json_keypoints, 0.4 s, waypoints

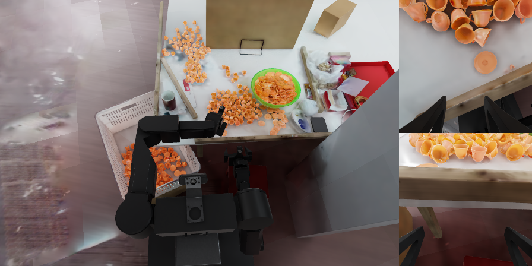R 375 -229 245, 94 0 -35, 1 -100 2, 99. L 442 -120 344, 19 -10 -98, -45 -89 1, 46. Camera -123 -20 1371, 48 -1 -88, -5 -100 -2
{"right": {"points": [262.4, -228.8, 287.3, 374.1, -168.9, 243.8, 375.4, -288.2, 246.6]}, "left": {"points": [419.4, -107.5, 460.8, 426.8, -149.3, 343.8, 456.7, -90.4, 343.3]}}

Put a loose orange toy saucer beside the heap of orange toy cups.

{"left": {"points": [437.6, -137.3, 452.0, 442.0, -178.6, 334.5, 472.1, -118.7, 333.8]}}
